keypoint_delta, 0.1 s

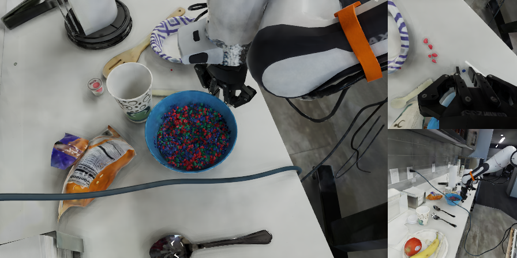R 64 525 339, 0 100 1, 78 0 -62, 27. Camera 539, 1 89 46, 100 -1 0

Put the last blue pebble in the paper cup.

R504498501503500495497500501
